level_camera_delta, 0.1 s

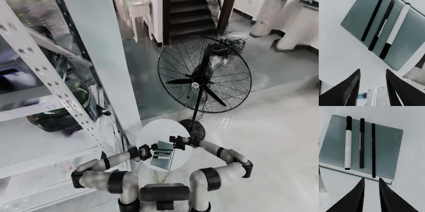R 84 1066 460, -57 82 3, 7 1 100, 21. L -109 1057 407, 34 89 30, 36 17 -92, 39. Camera 1182, -2 77 64, 100 3 0

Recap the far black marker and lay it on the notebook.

R499497502501500501501 L500500500500500500501
